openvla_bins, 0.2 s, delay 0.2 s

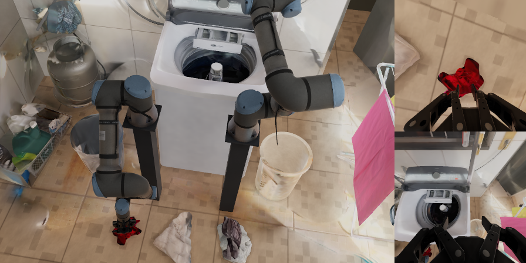R 342 -552 1646, 3 14 99, 99 12 -5, 88. L -440 587 2219, -10 60 80, -98 7 -18, 35. Camera 2264, 3 -59 -80

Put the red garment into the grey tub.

128 128 128 128 128 128 255 129 129 129 128 131 133 102
